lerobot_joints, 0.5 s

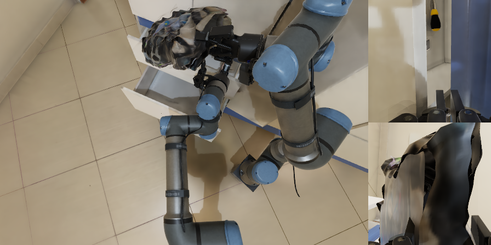R joints -88 -97 -34 -245 -113 78, 515 -314 791, 87 42 -25, 19 18 97, 52. L joints -133 -121 -63 -30 67 -76, 472 -463 522, 30 -81 -51, 17 -48 86, 8. Camera 293 -14 1269, 18 -19 -97, -71 -70 0
{"right_j1.pos": -87.6, "right_j2.pos": -96.8, "right_j3.pos": -33.6, "right_j4.pos": -245.3, "right_j5.pos": -112.9, "right_j6.pos": 78.2, "right_grip.pos": 60, "left_j1.pos": -133.0, "left_j2.pos": -120.8, "left_j3.pos": -62.5, "left_j4.pos": -30.0, "left_j5.pos": 67.4, "left_j6.pos": -76.3, "left_grip.pos": 9}

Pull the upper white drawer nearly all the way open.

{"right_j1.pos": -87.6, "right_j2.pos": -96.8, "right_j3.pos": -33.6, "right_j4.pos": -245.3, "right_j5.pos": -112.9, "right_j6.pos": 78.2, "right_grip.pos": 16, "left_j1.pos": -131.7, "left_j2.pos": -116.3, "left_j3.pos": -69.4, "left_j4.pos": -28.2, "left_j5.pos": 66.2, "left_j6.pos": -75.5, "left_grip.pos": 0}
